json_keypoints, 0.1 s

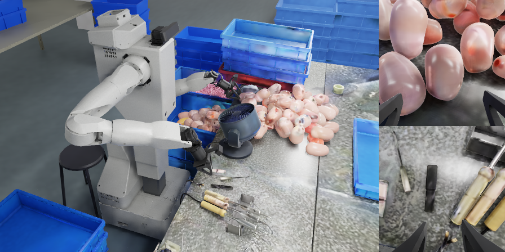R 496 -389 128, 48 13 -87, 25 -97 0, 38. L 444 412 92, 85 13 -51, 14 -99 -1, 89. Camera 805 -1510 1166, -28 78 -56, 94 34 0
{"right": {"points": [438.7, -403.6, 232.4, 488.8, -360.3, 128.2, 503.2, -416.8, 127.9]}, "left": {"points": [341.9, 396.6, 152.8, 451.9, 358.2, 91.3, 436.2, 465.6, 92.0]}}

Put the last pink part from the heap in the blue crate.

{"right": {"points": [437.4, -401.7, 232.1, 486.9, -357.9, 127.6, 501.5, -415.3, 127.3]}, "left": {"points": [356.6, 399.4, 148.8, 460.2, 358.9, 77.8, 452.4, 468.0, 89.4]}}
